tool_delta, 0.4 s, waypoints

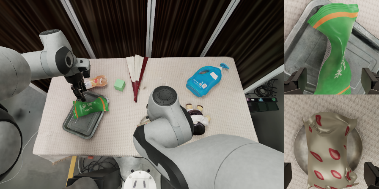R 62 719 164, 0 100 0, 46 0 -89, 85. L -301 717 307, 9 94 -34, 22 -35 -91, 66. Camera 842, 0 92 39, 100 0 0

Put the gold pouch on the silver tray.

R498498572500500500500 L499501586497501500501
